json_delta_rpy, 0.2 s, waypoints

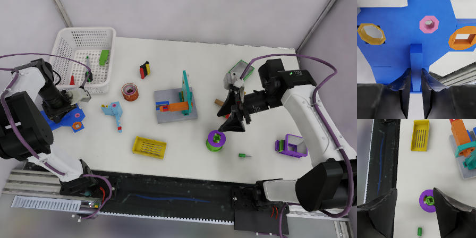R 199 -132 224, -12 87 -47, 98 1 -22, 57. L 232 467 78, -2 4 -100, -79 -61 -1, 14. Camera -122 -14 829, 46 2 -89, 7 -100 1

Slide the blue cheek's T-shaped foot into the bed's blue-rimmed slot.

{"right": {"position": {"x": 0.0, "y": 0.2, "z": 0.1}, "rotation": {"roll": 0.1, "pitch": -0.1, "yaw": 0.0}}, "left": {"position": {"x": -2.2, "y": -4.2, "z": 17.2}, "rotation": {"roll": -1.4, "pitch": -5.3, "yaw": -0.5}, "grip": 0.00}}
